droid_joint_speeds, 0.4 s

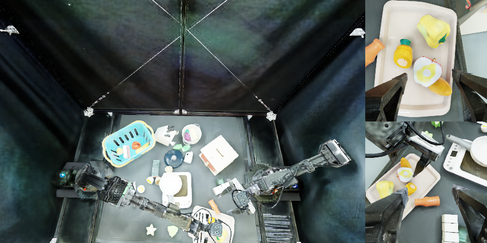R joints 22 -46 59 8 24 -13, -122 -206 190, -36 71 -61, 88 48 4, 62. L joints -21 44 -29 4 44 -19, -229 -136 66, -15 -51 -85, -99 13 10, 65. Camera -173 6 1137, 44 -2 -90, 1 -100 3

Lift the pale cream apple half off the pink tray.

[0.01, -0.01, 0.00, -0.07, -0.01, 0.07, 0.05, 0.00, 0.01, -0.01, 0.00, 0.00, 0.00, 0.00]
